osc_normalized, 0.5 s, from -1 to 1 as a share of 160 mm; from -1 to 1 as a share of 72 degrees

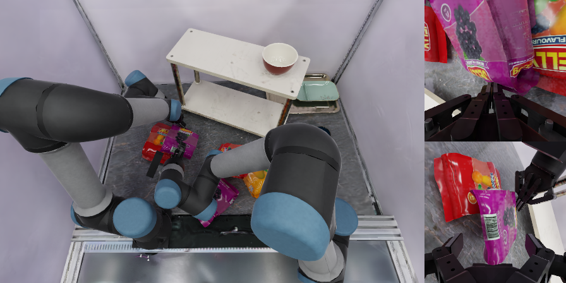R 261 211 126, 78 7 -63, 58 -46 67, 85. L 442 211 73, -18 -52 -83, 27 79 -55, 1. Camera -160 32 947, 50 4 -86, 0 -100 -5

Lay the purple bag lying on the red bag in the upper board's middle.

[0.194, 0.008, -0.184, -0.074, -0.035, 0.039, -1.00, 0.000, 0.000, 0.000, 0.000, 0.000, 0.000, 1.00]
